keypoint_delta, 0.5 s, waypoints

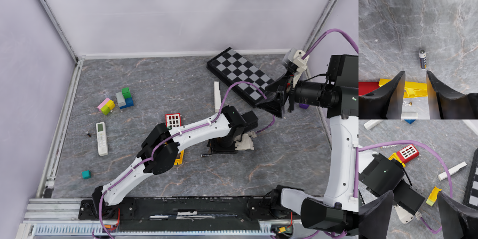R 221 587 408, -81 35 47, 50 2 86, 62. L 96 909 382, -6 100 5, 1 5 -100, 28. Camera 955, -3 87 49, 100 3 0

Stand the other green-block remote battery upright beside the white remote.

R500500500498499496502500503 L510499494484497496490501487
